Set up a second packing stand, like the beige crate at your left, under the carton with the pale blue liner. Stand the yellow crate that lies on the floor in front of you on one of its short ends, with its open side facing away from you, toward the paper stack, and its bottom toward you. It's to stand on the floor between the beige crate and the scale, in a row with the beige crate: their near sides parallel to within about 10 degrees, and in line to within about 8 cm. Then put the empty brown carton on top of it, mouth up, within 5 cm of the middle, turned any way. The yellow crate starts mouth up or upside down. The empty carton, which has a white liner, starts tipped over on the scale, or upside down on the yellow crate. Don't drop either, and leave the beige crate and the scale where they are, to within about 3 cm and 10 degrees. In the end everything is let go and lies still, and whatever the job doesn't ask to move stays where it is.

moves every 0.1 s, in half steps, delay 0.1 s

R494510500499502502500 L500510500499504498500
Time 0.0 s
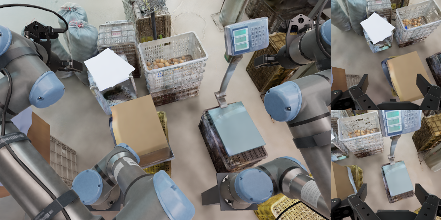C562 R589635371501588548600498502088 L408634367499588548600501500087

R488522499496504505500 L500520500495506494500
R484530499496506507500 L500530500494510492500
R484530499496506507500 L501532498493510494500
R485530500496506505500 L501532498493510494500
R484530499494506505500 L502530499493510494500
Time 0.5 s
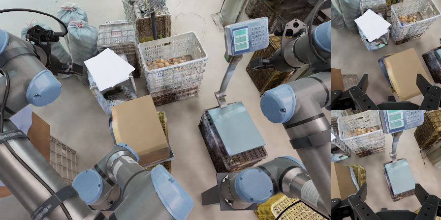C562 R587639371499589546600501499088 L408639367504589546600498495087

R485526500496506505500 L502526501494508492500
R485528500496506507500 L500528500494508492500
R487530500496504507500 L500530500494508492500
R486530498494504507500 L501532498496510493500
R485532500494506505500 L501530498496510493500
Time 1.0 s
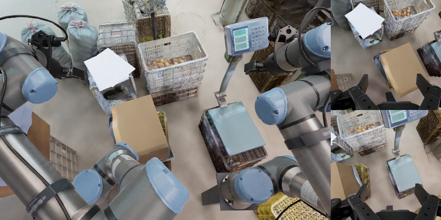C562 R583646370497590543600506495088 L408645367513591540599492488087

R485530500494506505500 L499530498495510494500
R485532500494506505500 L498530499493508494500
R485530500496504507500 L501532498495508494500
R490524499496504505500 L501524498495506494500
R490522499496504505500 L501524498497508495500
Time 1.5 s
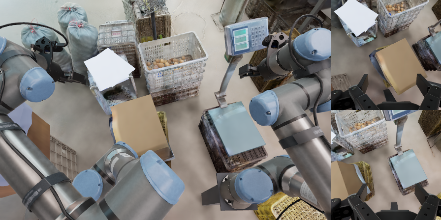C562 R580653370495592539599510490088 L408652366519591536597487481087

R490524499495506503500 L498524499498508493500
R485532500494506505500 L498528499498508493500
R485532500494504505500 L499530498496508493500
R487532500494504507500 L501532498496508493500
R488532499494504507500 L499532498496510493500
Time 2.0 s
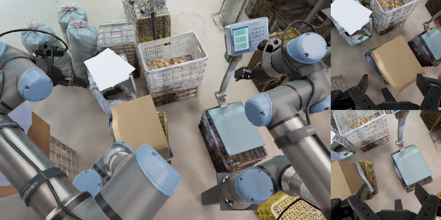C562 R578659370493593536598513486088 L408658366526591532595482476087

R487532500494506507500 L499532498496510493500
R488528499496504505500 L499526498497508495500
R489528501494506505493 L499528496497508495493
R488528499494504505493 L499528496497508495493
R488532499494506505493 L499530498498508493494
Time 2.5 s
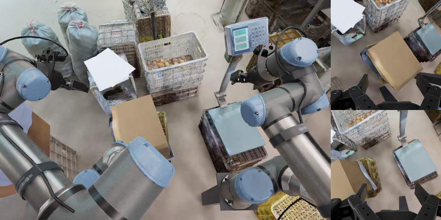C562 R575665370490594533597517482085 L407664365532591528592477470084

R488532499494504505500 L499530498498508493500
R487532500494504505500 L499532498498508493500
R487532500494504505500 L499532496498508493500
R488532499494506505500 L499532496498508493500
R490528499494506505500 L499526496497508495500
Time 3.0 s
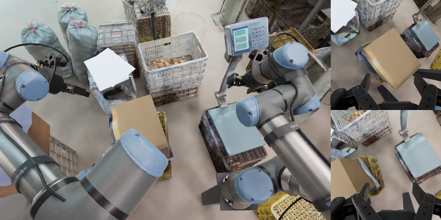C562 R572672370488595529596519478081 L407671364538589524589472465081

R488528499494504505491 L499528498497508495491
R488530499494504505491 L497528495499508496491
R488532499493504504491 L499532496500508494491
R488532499493506504500 L497532495500508494500
R488532499494504505500 L499532496498508493500
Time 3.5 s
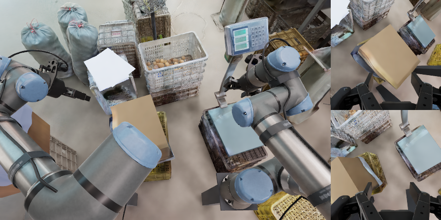C562 R570679369485596525594521474072 L407677363543588520585468459072

R488532499494506507500 L497532495499508496500
R487532500494504507500 L497530495499508496500
R490528499494504505500 L497528495499506496500
R490528499495504503490 L497528495499506496491
R490528499494504505490 L497530495499506496491
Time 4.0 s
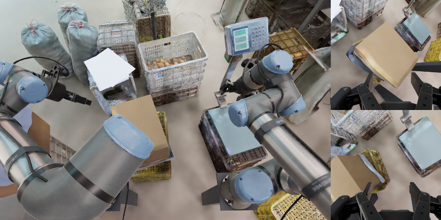C562 R567685369482596521592524469072 L406684362548586517582464455071

R488532499493506504490 L497532495499508496491
R488532499493504504500 L498532493500508494500
R488532499493506504500 L498532493500508494500
R488532499494504505500 L496532493500508494500
R490532499494506505500 L497530495499508496500
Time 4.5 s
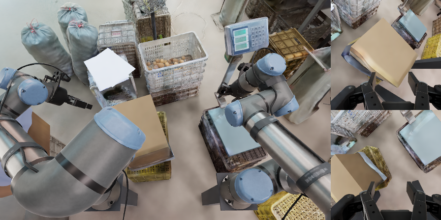C562 R564692369480596517590525465062 L406690361552584514577461450062

R490528499494504505500 L497526495499506496500
R490528499494504505490 L498528493499506496491
R490530497494504505490 L498530493499506496491
R488532497494506505491 L498532491501508496491
R488532499493506504500 L498532493501508496500
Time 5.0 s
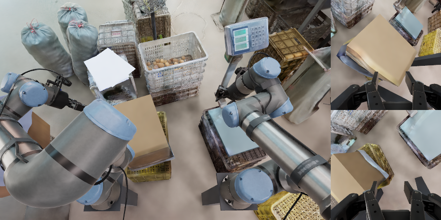C562 R562698368477596514588527461053 L405696360555583511573458447053

R488532499493506504500 L498532493501508496500
R488532499493504504500 L498532493499506496500
R488532499494504505500 L498532491499506496500
R490528499495504503500 L498528493499506496500
R490528499495506503490 L498528493501506496490
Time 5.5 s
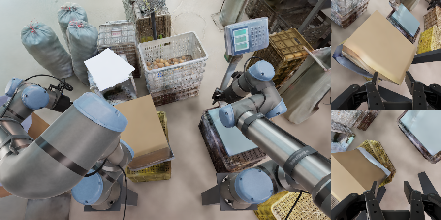C562 R559705368474596510586528456052 L405704358559581508569456443052

R488528499495506503490 L498528493501506496490
R486532498494506505490 L498532491501506496491
R486532498494504505500 L498532491501506496500
R487532496493504504500 L498532491501506496500
R488530497493504504500 L498530491501506496500
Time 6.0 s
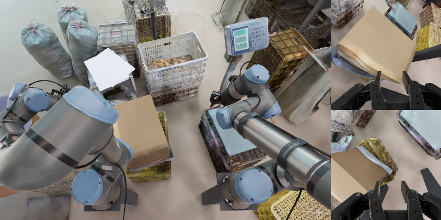C562 R556712368472596507583528452042 L405710356561579506565454439042

R488530499494506505500 L498530491499508496500
R490528499494506505500 L498528491499506498500
R488528499495506503490 L498528491501506498490
R488528497495504503490 L500528492501506498490
R486530498494504505490 L499532489501506496491
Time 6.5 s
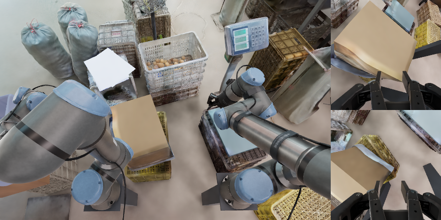C562 R554718367469595504580528447038 L404716354563577503561453436037

R486532498494506505500 L499532489501506496500
R486532498494506505500 L499532489501506496500
R487532496495506503500 L501530490501506496500
R487532496494504505500 L501532490501506498500
R488528499494504505500 L500528492501504498500
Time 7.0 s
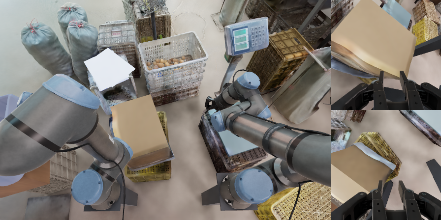C562 R551725367466594502577528443032 L404723352565576500556452433032

R488526499494504505490 L498528491501504498490
R488526499495506503490 L499528489501504496490
R486530498495506503490 L500530487501506496491
R486532498495506503500 L501532490501506498500
R486532498494506505500 L501532490501506498500
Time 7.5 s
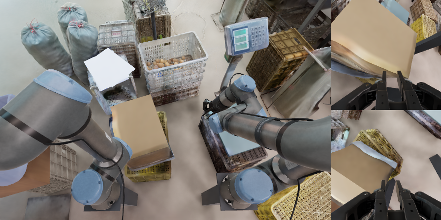C562 R548731366464593499574528439022 L404729350567574499553451431022

R487532496494506505500 L501532490501506498500
R485530496494506505500 L501530490501506496500
R488526497495504503500 L501526490
R486526498495504503489 L501526490501504498490
R486528498495504503489 L501528490501504498490
